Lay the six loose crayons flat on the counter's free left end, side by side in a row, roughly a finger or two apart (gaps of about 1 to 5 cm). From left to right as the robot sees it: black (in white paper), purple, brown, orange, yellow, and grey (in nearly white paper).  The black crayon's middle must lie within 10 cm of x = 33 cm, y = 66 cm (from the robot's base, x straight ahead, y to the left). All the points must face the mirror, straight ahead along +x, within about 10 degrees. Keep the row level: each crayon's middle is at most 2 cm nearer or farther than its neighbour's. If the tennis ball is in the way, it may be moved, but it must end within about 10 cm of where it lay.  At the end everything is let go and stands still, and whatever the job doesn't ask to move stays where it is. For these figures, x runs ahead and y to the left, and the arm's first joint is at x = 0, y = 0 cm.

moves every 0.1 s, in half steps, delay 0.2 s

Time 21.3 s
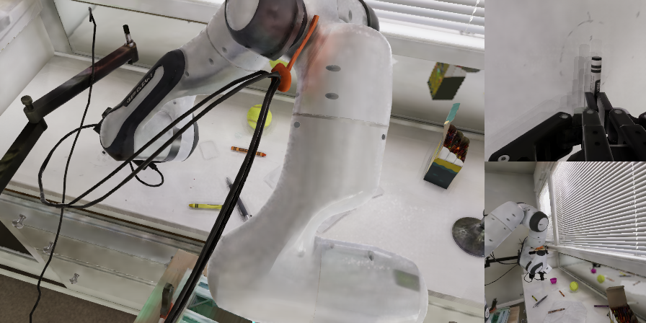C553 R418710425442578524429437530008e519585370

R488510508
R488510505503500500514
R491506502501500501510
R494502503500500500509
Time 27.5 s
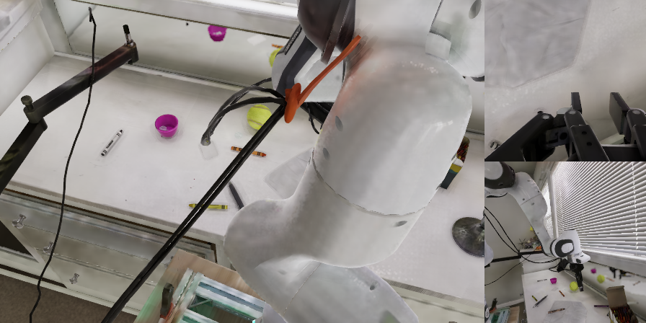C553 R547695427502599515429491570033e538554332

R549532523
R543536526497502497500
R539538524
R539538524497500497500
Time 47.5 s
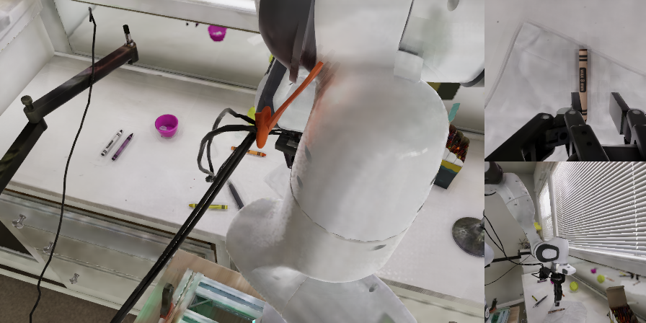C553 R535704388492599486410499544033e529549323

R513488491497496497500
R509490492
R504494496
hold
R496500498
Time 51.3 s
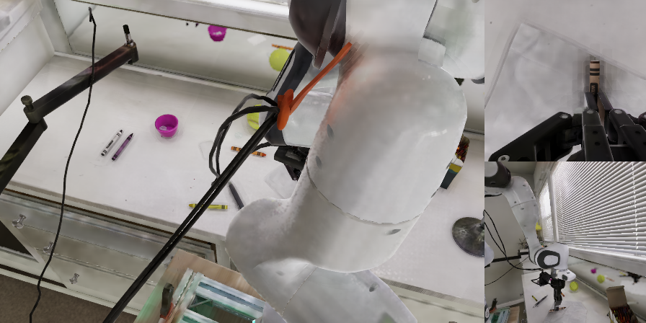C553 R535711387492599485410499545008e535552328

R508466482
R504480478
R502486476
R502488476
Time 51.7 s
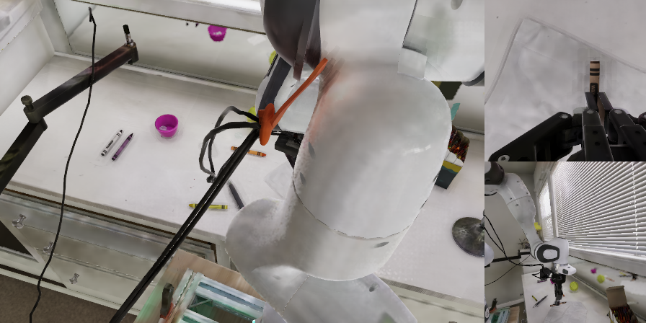C553 R536705389493599486410500544008e530550324

R505488479
R506490483
R505494490
R502496496
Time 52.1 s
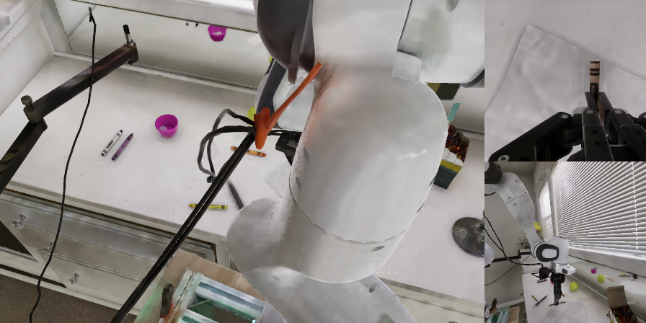C553 R535704386493599485410500543008e528549323

hold
hold
R500502503
R500504503
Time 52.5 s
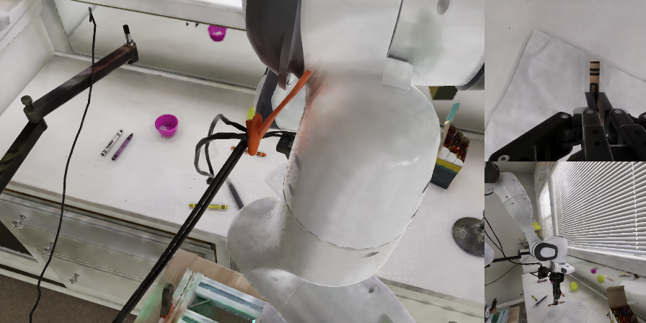C553 R536703385494599485410501543008e526548321

R500504503
R497504503
R497504503
R497504503
R497504503
R470502509501500504493
R441500516503502506493
R414498522505500509493
R400496527505500509493
R395494528508500509493
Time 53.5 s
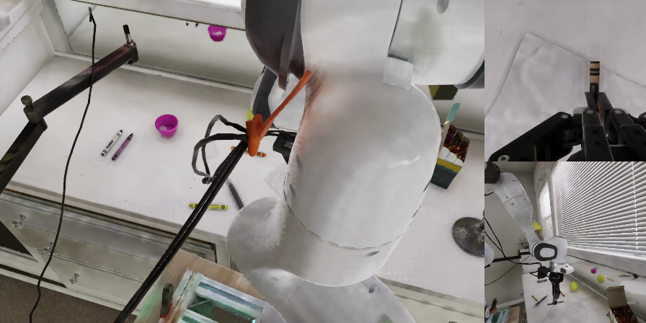C553 R532703386492598485410499544008e526548321

R400494530508502509493
R401494531508502509493
R404494531508502509493
R399496532509502510493
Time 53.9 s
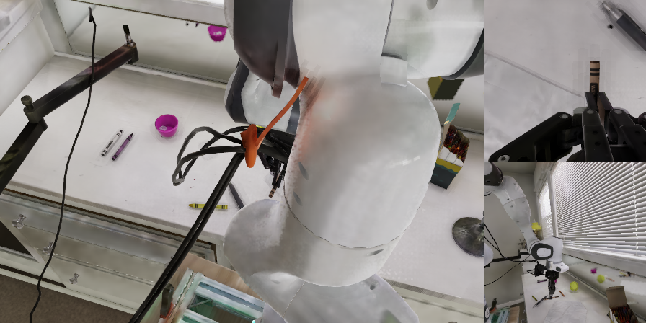C553 R517703388486598486410493543008e523548322

R398498534509502510493
R397500532509500510493
R395502531509502510493
R392502531509502510493
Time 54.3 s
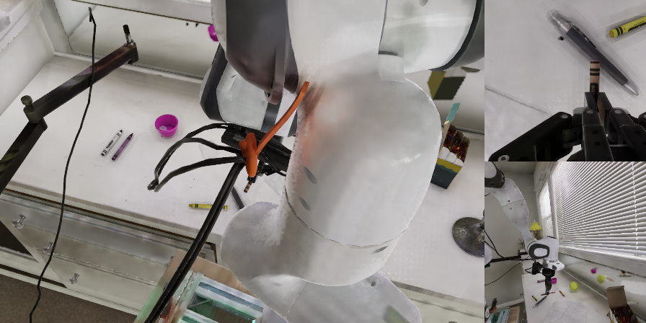C553 R503702391482598490410488541008e521549323

R391504529508504512493
R391504529508504512493
R391504529508504512493
R391504529507504513493
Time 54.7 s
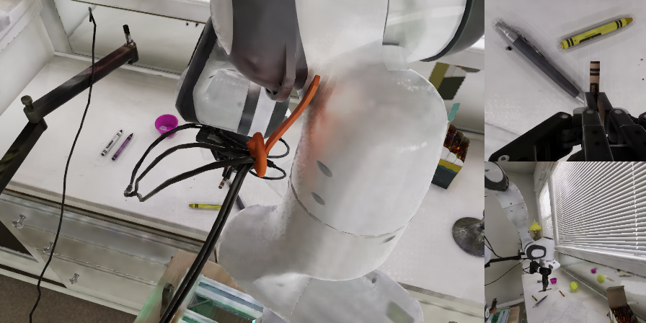C553 R489702393478597493410482539008e520549326

R390504528507504513493
R387506528505504512493
R387506528504504513493
R387508528502504511493
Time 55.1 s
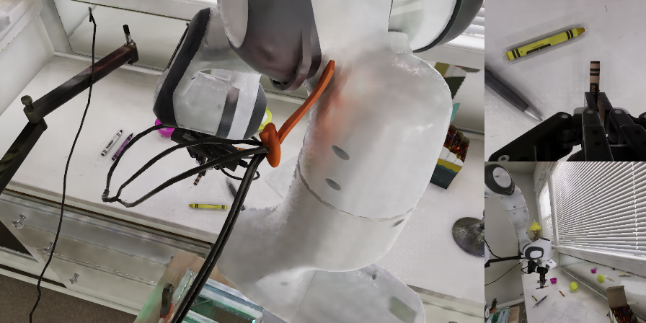C553 R475702396473596496410476537008e521551331

R391508529502502511493
R394510532502502509493
R397512535502502509493
R398512542502502509493
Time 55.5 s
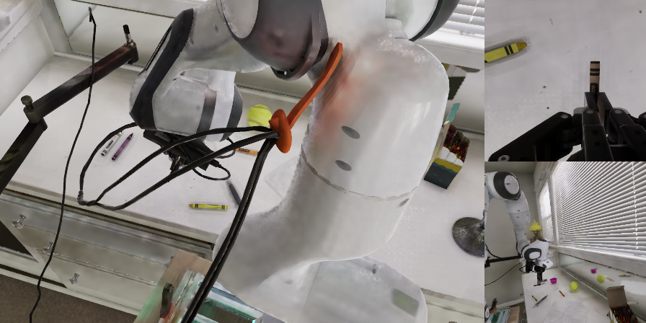C553 R459702398467594497411470536008e521554337

R400510548502502509493
R414506566504502510493
R429504579504504510493
R445516588502504509493
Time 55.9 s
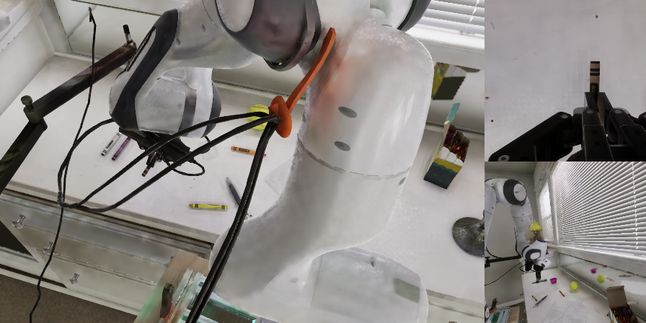C553 R445702402463593498412466534008e519558344

R457526583501504507493
R466532566498504507493
R465540545
R468542530
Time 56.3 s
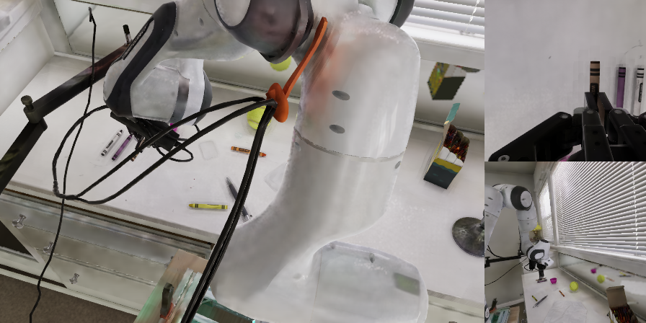C553 R438702413459591500414461534008e518563351

R468540521
R474534516
R475528514
R480526513
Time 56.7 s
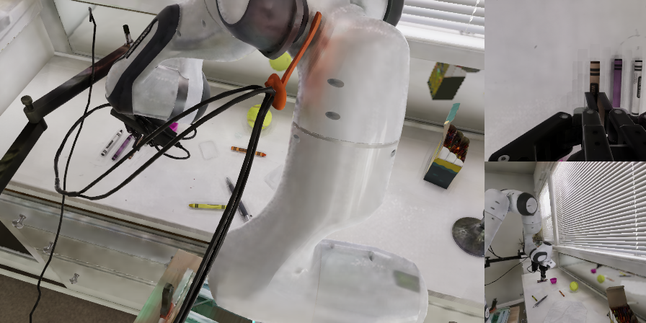C553 R435706417456590499415460535008e518568356

R480526513
R484524512
R484524512
R484526512
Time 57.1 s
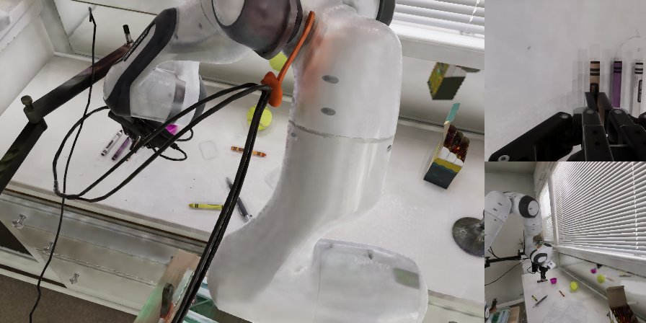C553 R433708417456590498415460534008e517571358

R485522511
R488518511
R490514509
R493512510
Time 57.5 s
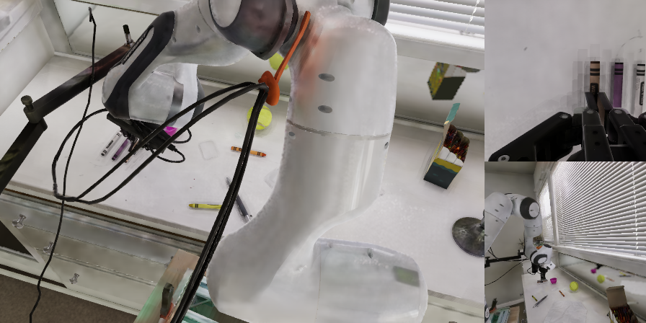C553 R432710417456590498415459534008e516572360

R493512510
R493512510
R493510507503502497514
R494508505501502499510
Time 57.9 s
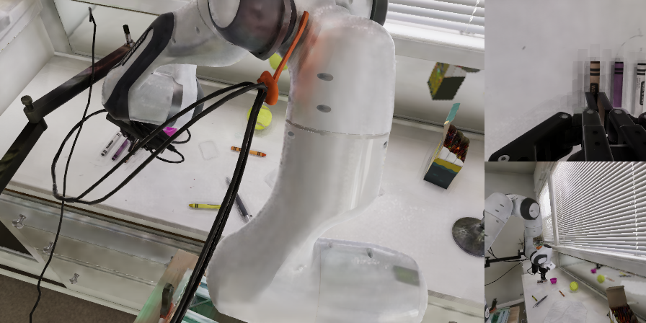C553 R432711418457590498415460535008e515572360

R497504503500502500509
hold
hold
hold
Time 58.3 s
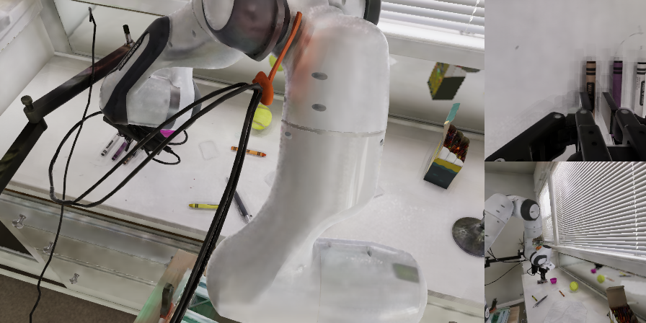C553 R430712418457590500415460535017e514573361

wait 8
R513486499
R523472498
R540458496504488496500
R553446492509478492500
R566446486513464485516
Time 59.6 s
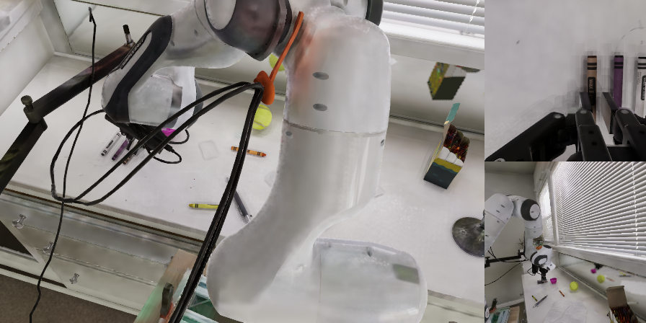C553 R432711420457590500416460536017e515573360

R573450479515456481516
R578458475515450478512
R580464475515448478500
R586472478514446477500
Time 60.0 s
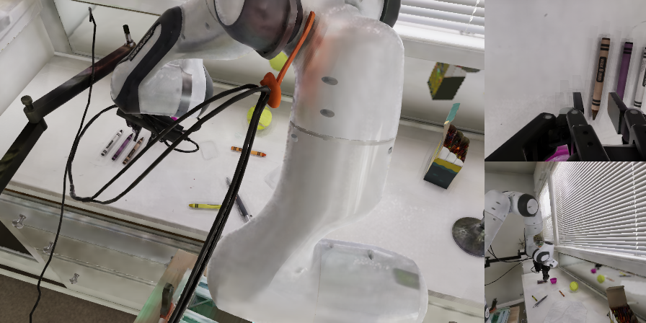C553 R439706422461592500410462521031e518569357

R589478481514446477500
R588482484514446477500
R587484483514446477500
R586486484511446476500
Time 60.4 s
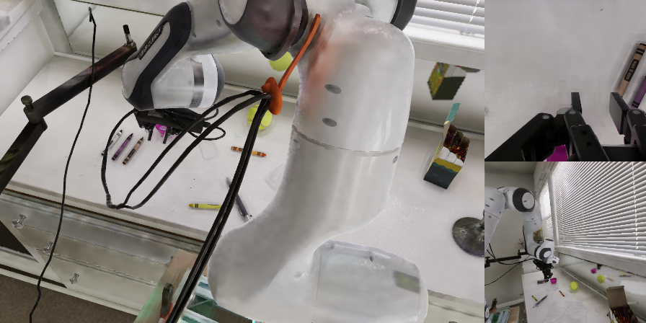C553 R448704421470595499405470495033e519565353

R586486484509446478500
R584486485508446476500
R586486487507446478500
R586486487507444478500
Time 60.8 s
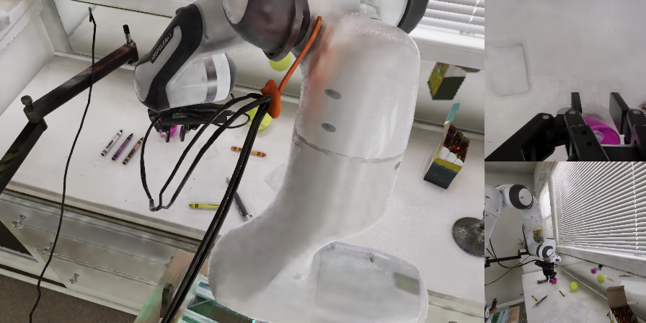C553 R459704422479598499407480470033e521563350

R584486485505444479500
R584486485504444478500
R583486487502444479500
R583484487501444477500
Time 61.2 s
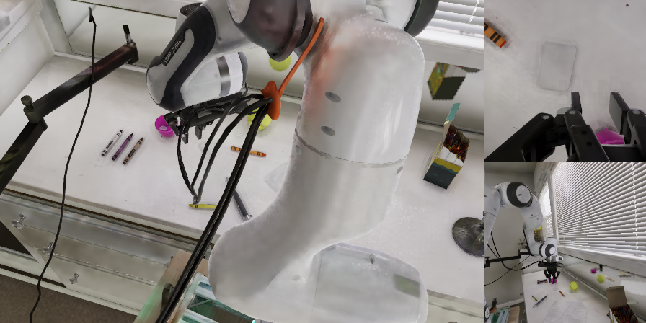C553 R469704422489599498416490446033e522562349

R581484488500444479500
R583484489497444479500
R581484491497444479500
R577482492497448481500
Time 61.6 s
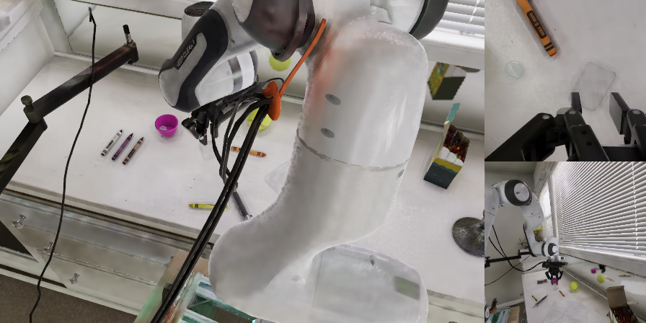C553 R480705422499600497433497426033e523561348

R567482493495454483500
R558482493496460484500
R541482495498472489500
R536482494496476490500
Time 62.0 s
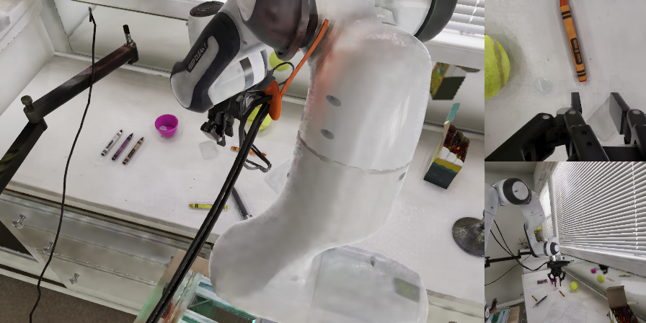C553 R490705422507600497451500413033e524560347

R531482493496478490500
R533480494496478490500
R533480497498478491500
R533480497498478491500
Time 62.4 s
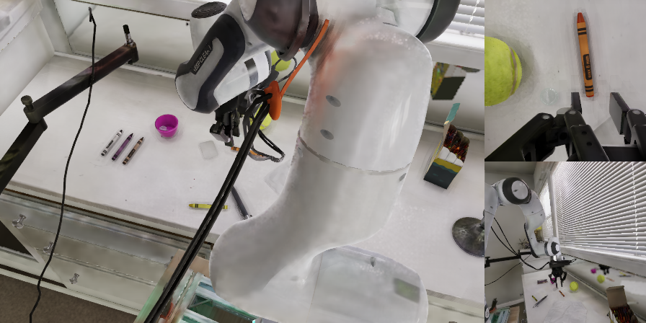C553 R494705422511599496461501408033e525560347

R533480497498480491500
R527482497496482493500
R521482497497488494500
R516482496497490494500
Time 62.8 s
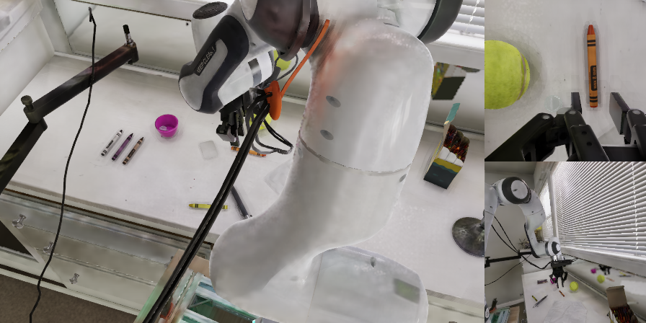C553 R497705422514599496468501405033e525560346

R513482496499492496500
R511480498499494496500
R511480498499494496500
R509482498
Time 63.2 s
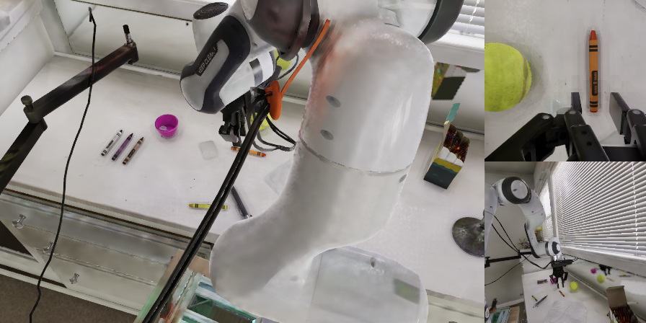C553 R498705422515599496471501404033e525560346

R506488497
R502494496
R497500494
R495502494
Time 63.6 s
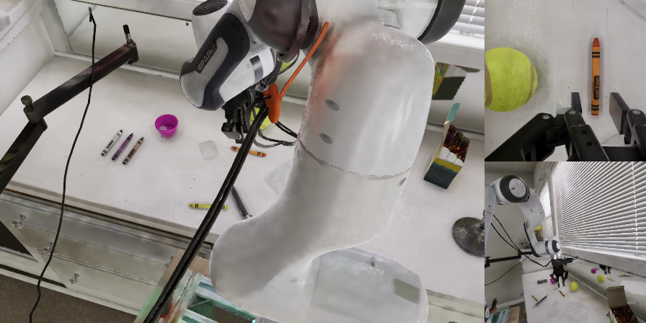C553 R500703422517598496473501404033e525559345

R495504494
R495504494
R495502494
R494502497
R496502498
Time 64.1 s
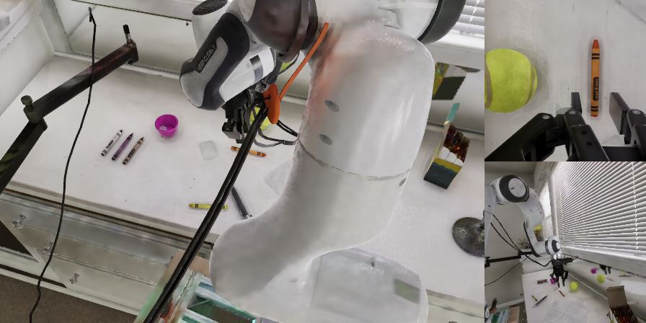C553 R500703422517598496473501404033e525559345

hold
hold
hold
R506518492
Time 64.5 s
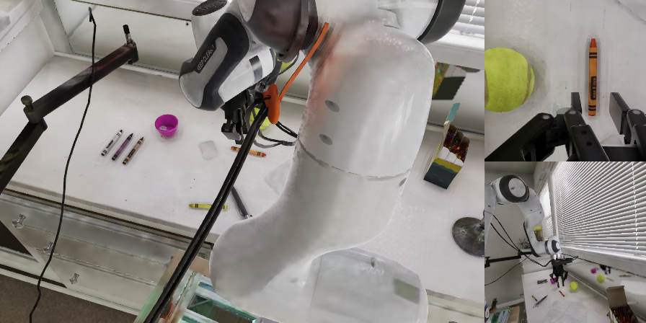C553 R499703421517598496473501404033e525559345

R515536484
R516550485
R516560494
R513556502
R507550507
